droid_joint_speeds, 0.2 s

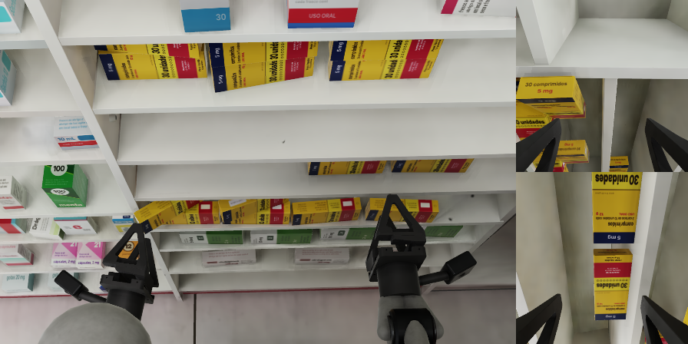R joints 40 33 -25 -110 102 -27 -29, 336 -137 -95, 99 -1 -11, -11 0 -99, 67. L joints 36 28 1 -84 98 12 -49, 329 244 -157, 98 -18 0, 0 1 100, 70. Camera 16 70 810, 40 -1 -92, -3 -100 0

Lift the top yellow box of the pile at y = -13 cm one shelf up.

[-0.05, 0.05, -0.06, 0.01, 0.06, -0.05, -0.02, 0.25, -0.04, -0.10, -0.08, 0.11, -0.10, -0.07, -0.06, 0.23]
